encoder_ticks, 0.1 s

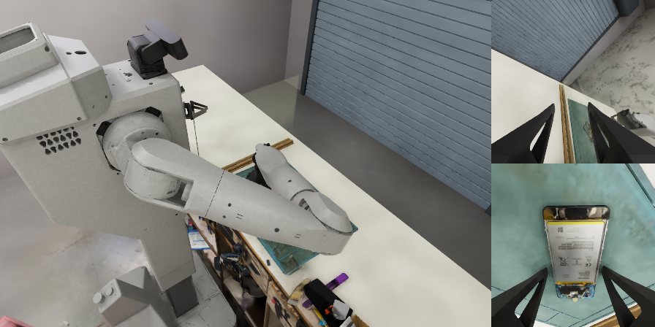R joints -64 -43 97 113 47 50 67, 416 -76 264, 1 -1 -100, -59 81 -2, 89. L joints -35 0 28 -139 55 39 17, 379 302 479, 94 -32 -6, -20 -73 65, 54. Camera -111 -728 1214, 41 60 -68, 82 -57 0
1325,1554,3148,3329,2588,2616,2809,89,1644,2050,2367,464,2677,2491,2240,54

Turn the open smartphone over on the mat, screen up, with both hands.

1329,1555,3147,3327,2591,2618,2804,90,1644,2050,2367,464,2677,2491,2240,54
